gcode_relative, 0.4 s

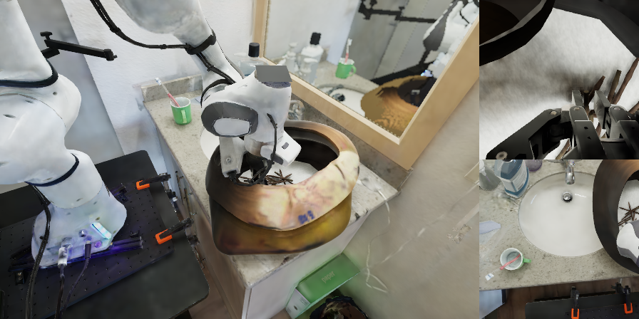R 419 -147 31, 3 7 -100, 41 91 8, 18. Camera 128 -498 565, 40 60 -69, 85 -52 3

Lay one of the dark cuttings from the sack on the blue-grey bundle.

G91 G1 X-0.2 Y-0.3 Z0.3 A0.0 B0.0 C0.0 S17.7
